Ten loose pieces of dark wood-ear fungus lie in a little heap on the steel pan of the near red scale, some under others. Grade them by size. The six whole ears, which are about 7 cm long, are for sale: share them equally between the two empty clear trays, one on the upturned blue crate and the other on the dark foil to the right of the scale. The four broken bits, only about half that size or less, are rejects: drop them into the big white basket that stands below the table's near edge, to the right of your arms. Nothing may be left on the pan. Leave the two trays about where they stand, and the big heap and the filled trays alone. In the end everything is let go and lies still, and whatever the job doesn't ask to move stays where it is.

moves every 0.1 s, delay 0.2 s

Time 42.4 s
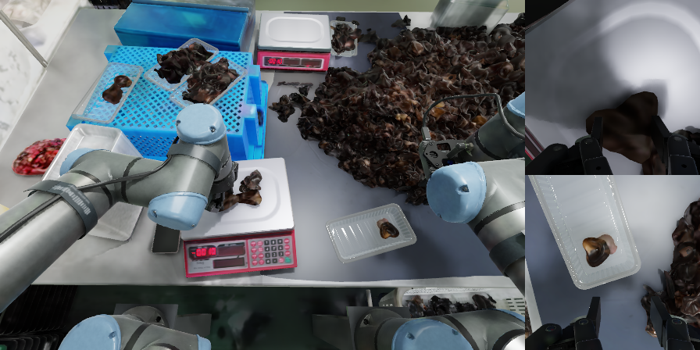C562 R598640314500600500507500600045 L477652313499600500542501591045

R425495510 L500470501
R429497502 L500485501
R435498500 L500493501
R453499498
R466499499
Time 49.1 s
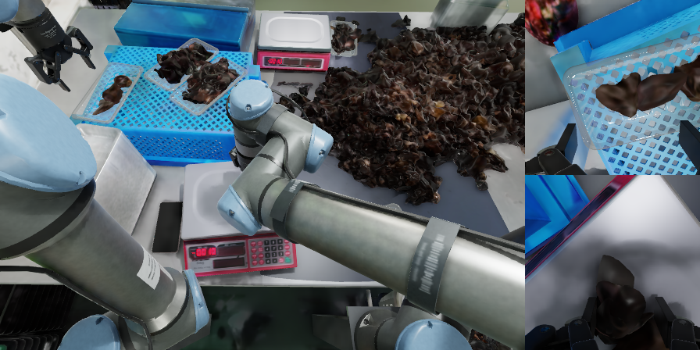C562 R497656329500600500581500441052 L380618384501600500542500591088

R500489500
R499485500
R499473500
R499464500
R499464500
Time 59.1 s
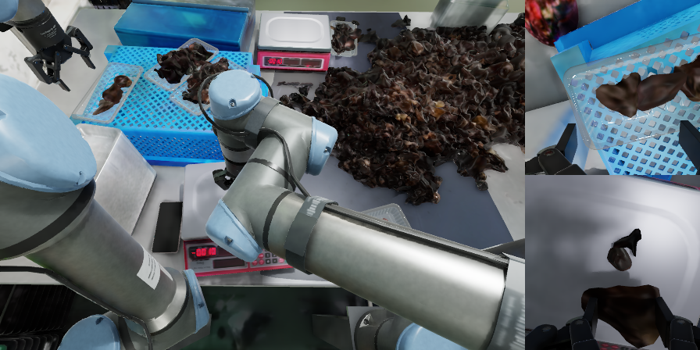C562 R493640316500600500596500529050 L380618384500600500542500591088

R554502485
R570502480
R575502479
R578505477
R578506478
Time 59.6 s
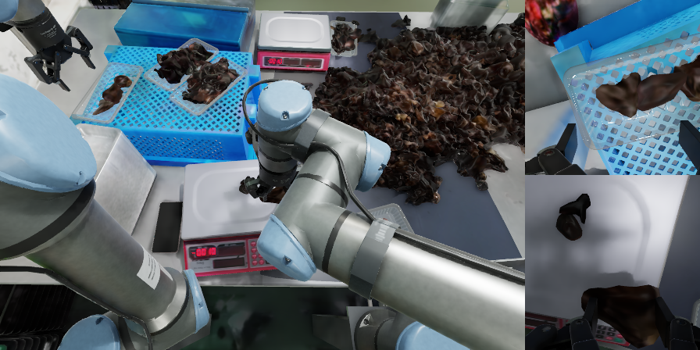C562 R517641309500600500596500530050 L380618384500600500542500591088

R578511478
R577514478
R573526479
R570534479
R554553485
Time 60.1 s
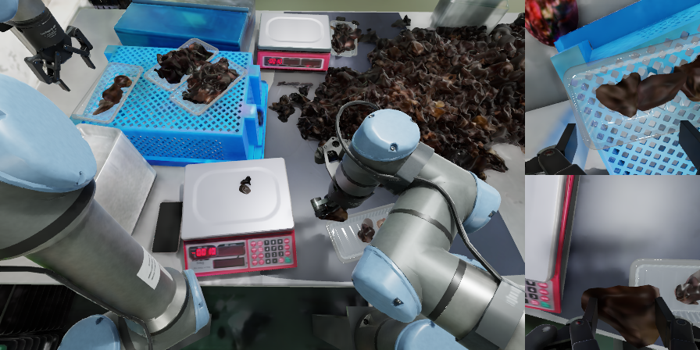C562 R552646299500600500596500530050 L380618384500600500542500591088

R540564488
R519568494
R509563497
R500545500
R501532499
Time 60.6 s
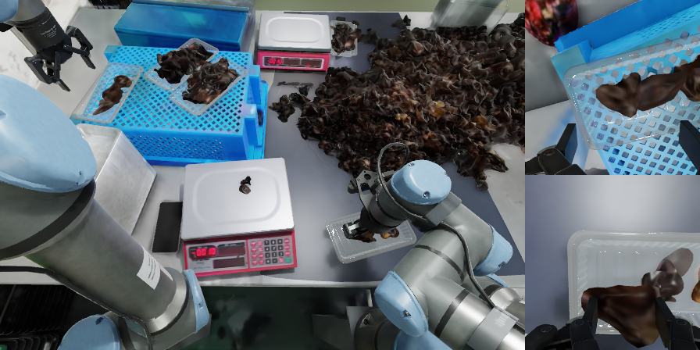C562 R568672295500600500596500529050 L380618384500600500542500591088

R500516499
R501513499
R500506499
R501504499
R501501499500500500516
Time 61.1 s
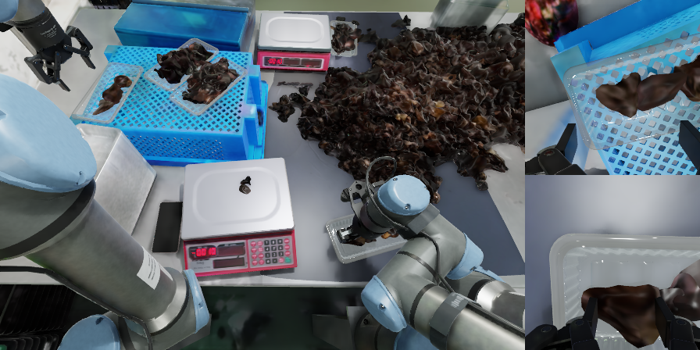C562 R568681295500600500596500529050 L380618384500600500542500591088

R501501499500500500516
R501501500500500500516
R500501500500500500514
hold
hold
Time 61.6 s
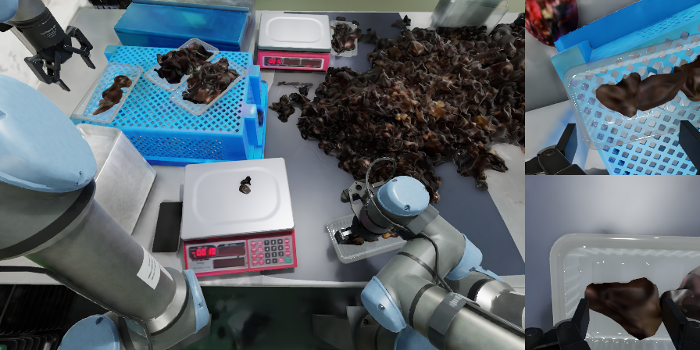C562 R568682295500600500596500529066 L380618384500600500542500591088

hold
R499491500
R498481501
R496458503
R494443505
R482429509500502500477
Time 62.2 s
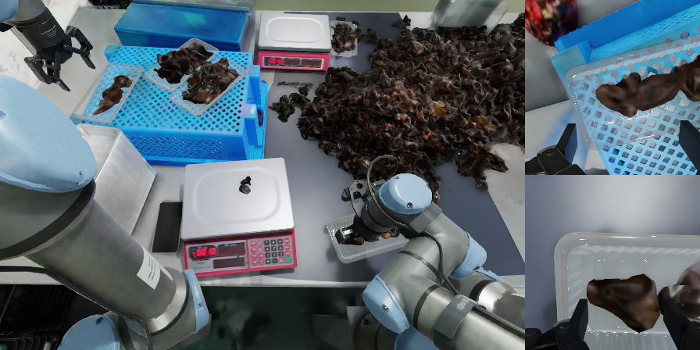C562 R568676295500600500596500529066 L380618384500600500542500591088

R472429512500503500477
R453439518500506500477
R442451521500508500490
R430467525500511500500
R426474525500512500500
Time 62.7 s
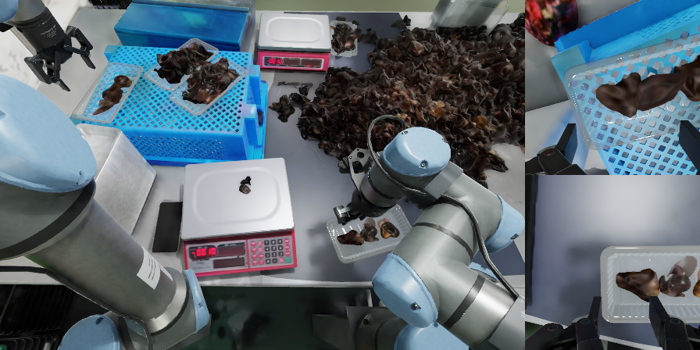C562 R553647301500600500597500523043 L380618384500600500542500591088

R423485526500512500500
R422488526500512500500
R422494527500511500500
R422495527500511500500
R427497525500509500500
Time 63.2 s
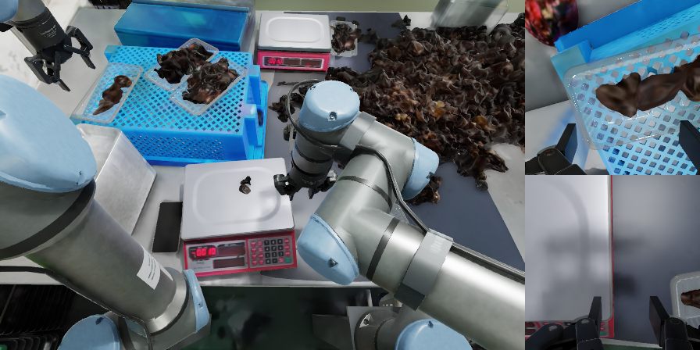C562 R519639313500600500600500505043 L380618384500600500542500591088

R431496523500508500500
R449497517500505500500
R464498512500504500500
R485500505
R493500503
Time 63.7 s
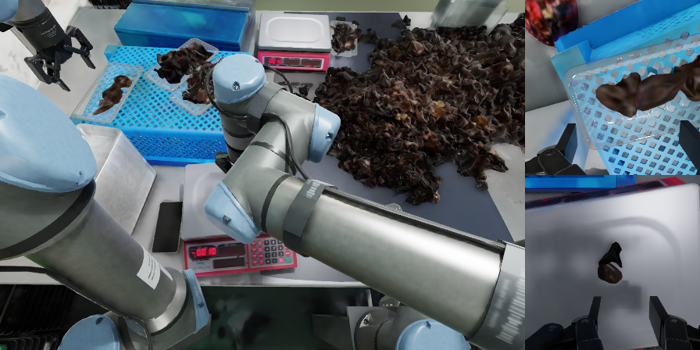C562 R492638322500600500600500494043 L380618384500600500542500591088

hold
hold
R499507500
R499514500
R499529500
R499537500500502500500
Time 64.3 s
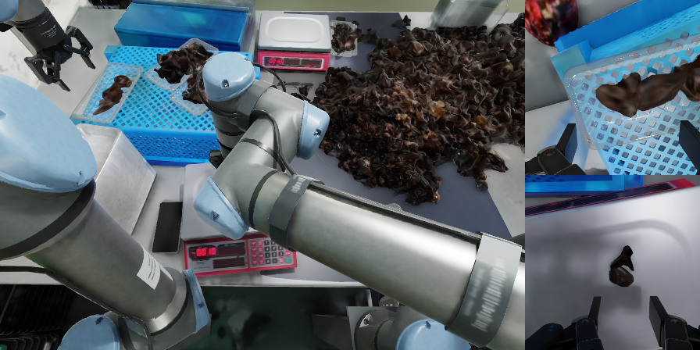C562 R490640323500600500600500493043 L380618384500600500542500591088

R500536499
R500528499
R500520499
R500517500
R500512500
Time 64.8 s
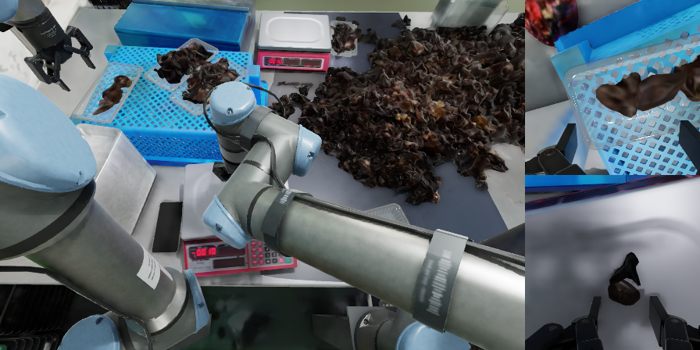C562 R490653323500600500600500491043 L380618384500600500542500591088

R500509500
R500505500
R500502500
R500501500500499500460
R500501500500499500460
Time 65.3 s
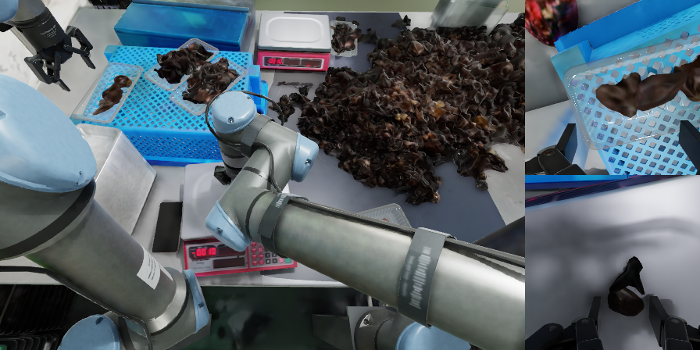C562 R490657323500600500600500491043 L380618384500600500542500591088

R500501500500500500460
R500501500500500500471
R500498500500500500473
R500495500500500500473
R500489500500500500473
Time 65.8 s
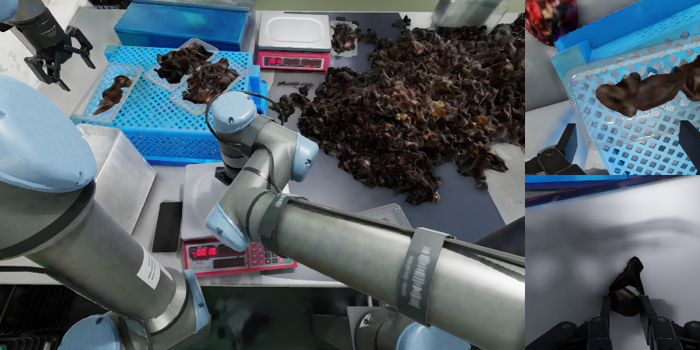C562 R490657323500600500600500492027 L380618384500600500542500591088

R500483500
R500470500
R499461500
R499461501
R499470501
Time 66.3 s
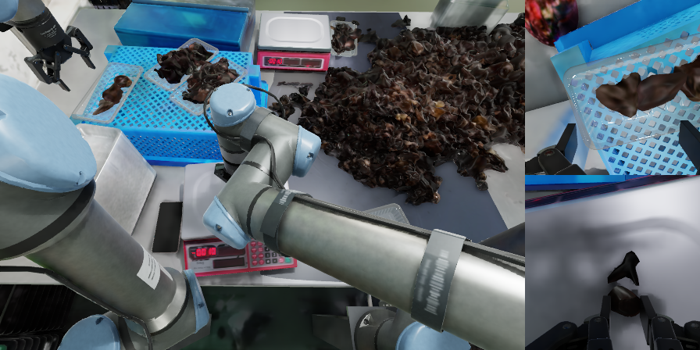C562 R490648323500600500600500492027 L380618384500600500542500591088

R500484500
R499491500
R500498500
hold
hold
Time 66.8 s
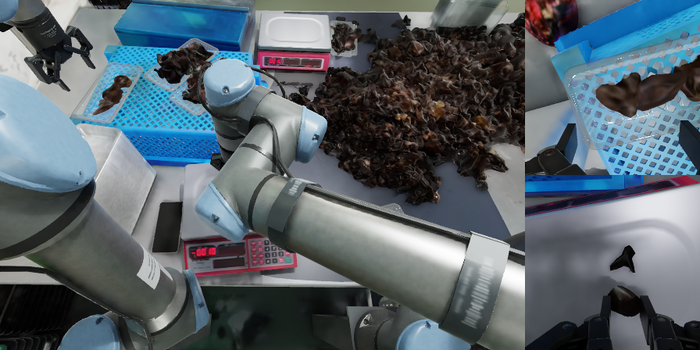C562 R490641323500600500600500492027 L380618384500600500542500591088

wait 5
R508499500
R517499500
R540499499
R555500499
R571499499
R576499499
R580498498
R581499498
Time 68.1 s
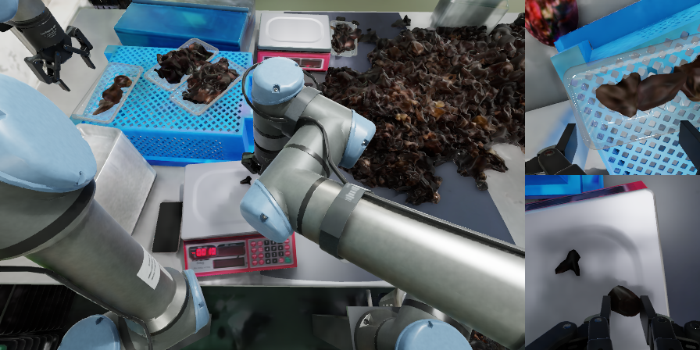C562 R515640323500600500600500492027 L380618384500600500542500591088

R580499497
R580500497
R580500495
R580501493
R580502489
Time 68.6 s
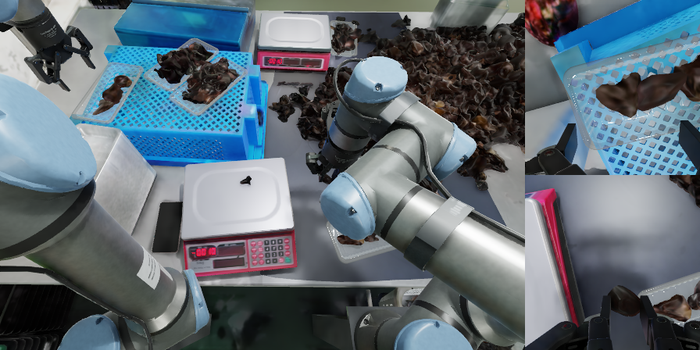C562 R551639321500600500600500492027 L380618384500600500542500591088

R579503487
R578504483
R577505480
R576507475
R575508472
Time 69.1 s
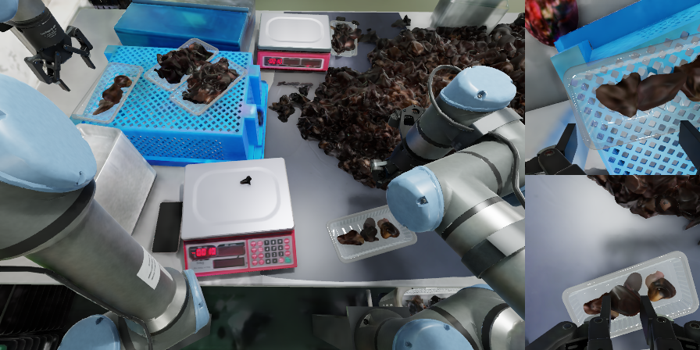C562 R586640315500600500600500492027 L380618384500600500542500591088

R573510467
R571510465
R567512460
R565513456
R561516451
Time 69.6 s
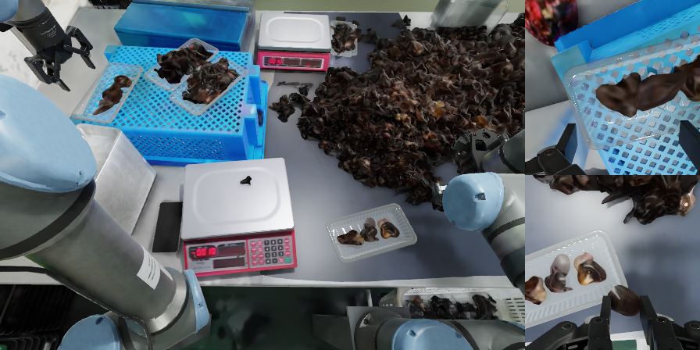C562 R619643301500600500600500492027 L380618384500600500542500591088

R559517448
R555520446
R554522445
R551527444
R549530444
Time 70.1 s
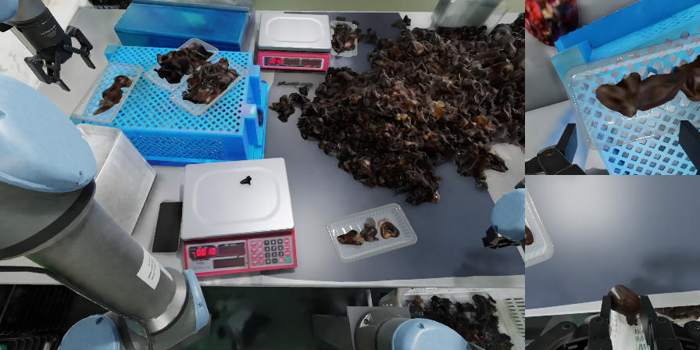C562 R645651278500600500600500492027 L380618384500600500542500591088

R545536443
R542539444
R535546444
R530550445
R521557447
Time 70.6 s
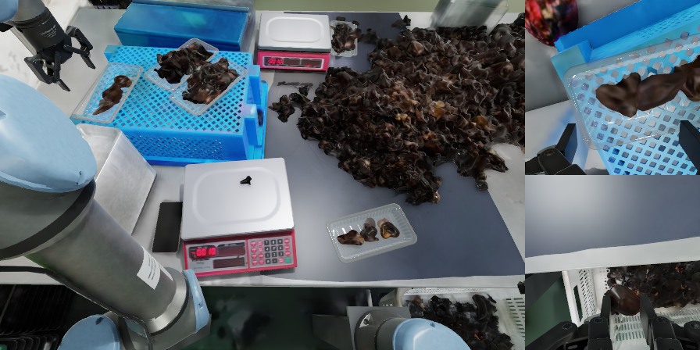C562 R665666253500600500600500492027 L380618384500600500542500591088

R517561449
R511560455
R509556458
R505541469
R502530477
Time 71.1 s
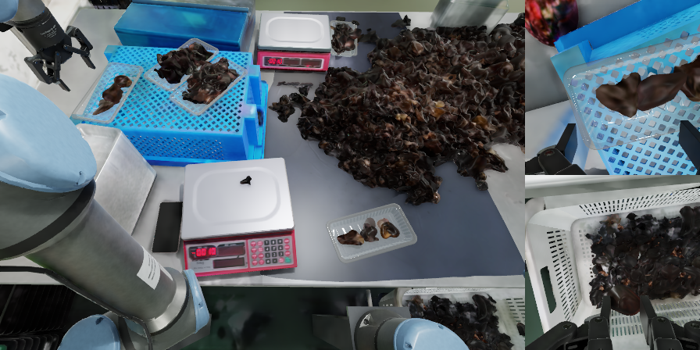C562 R674691232500600500600500492027 L380618384500600500542500591088

R500514490
R499507495
R499501499500500500518
R499501499500500500518
R499501499500500500518
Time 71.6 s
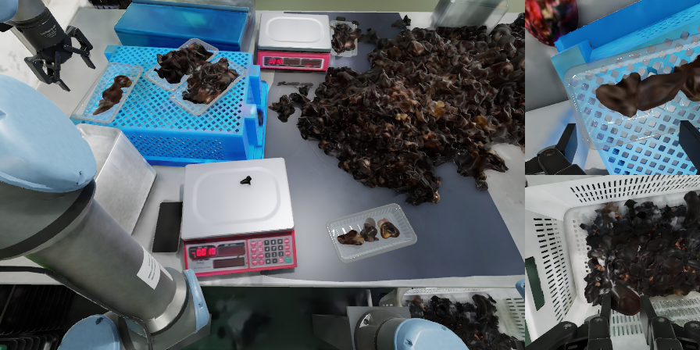C562 R674699226500600500600500492027 L380618384500600500542500591088

R498501499499500501515
R498501499
hold
hold
hold
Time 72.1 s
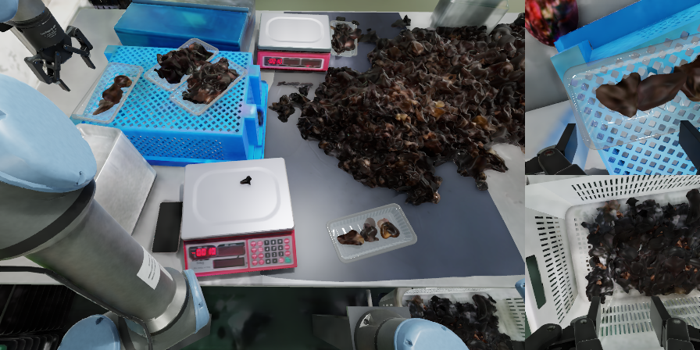C562 R674699226499600499600501492045 L380618384500600500542500591088

hold
hold
hold
hold
R499493506
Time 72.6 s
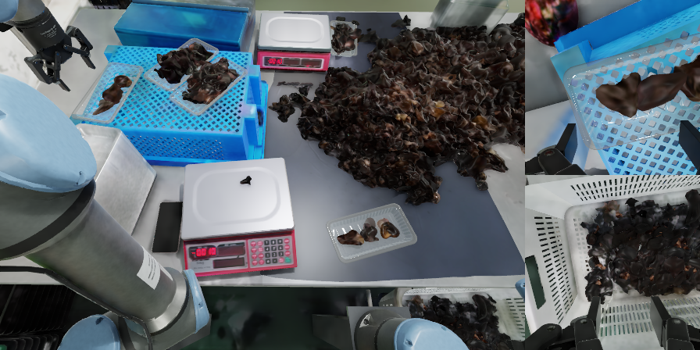C562 R674699226499600499600500492045 L380618384500600500542500591088

R498486511
R496468524
R493456531
R490443542
R488441545
R482441551
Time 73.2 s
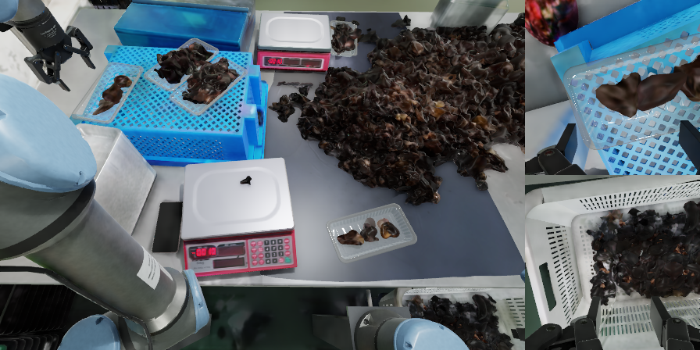C562 R671685236499600499600501492045 L380618384500600500542500591088

R476445552
R467451555
R463456555501501499500
R457462556
R455466555
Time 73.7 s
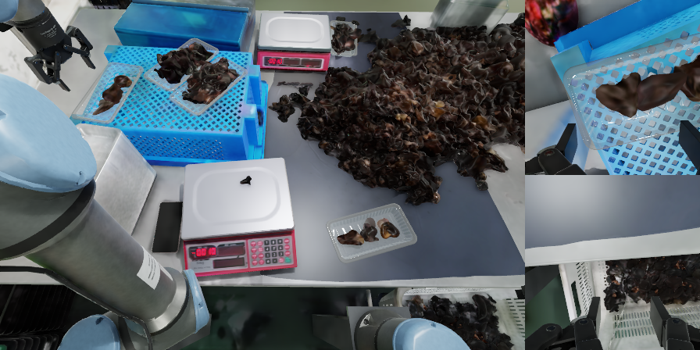C562 R660661260499600499600501492045 L380618384500600500542500591088

R450472555500501500500
R448475555
R445479554500502500500
R444481553
R441484550501502500500
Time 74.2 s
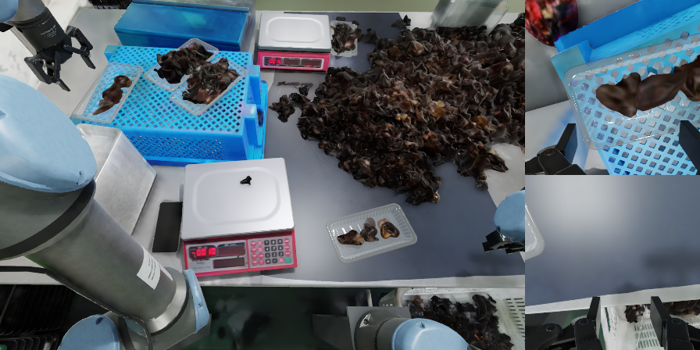C562 R638649285500600499599500490045 L380618384500600500542500591088

R438485548501502500500
R435487543
R432488540500502500500
R430491535
R428491533500503500500
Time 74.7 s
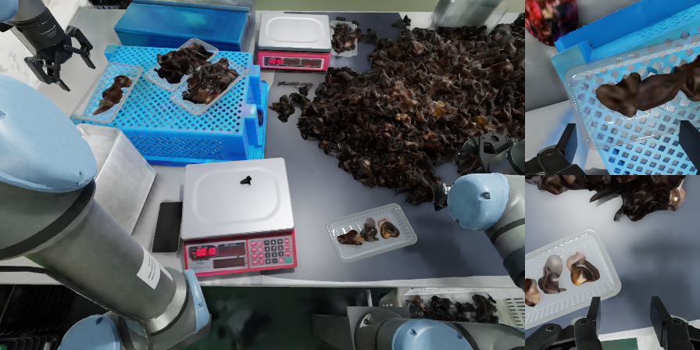C562 R610642306500600500599500487045 L380618384500600500542500591088

R427493528
R426493525500503500500
R424495521
R423495520500502500500
R422497516
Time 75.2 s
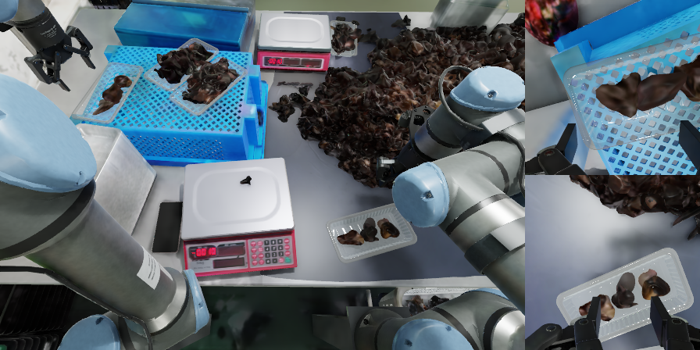C562 R576639319500600500599500483045 L380618384500600500542500591088

R422498514500502500500
R421499511
R421499509500502500500
R421499507500502500500
R421500506
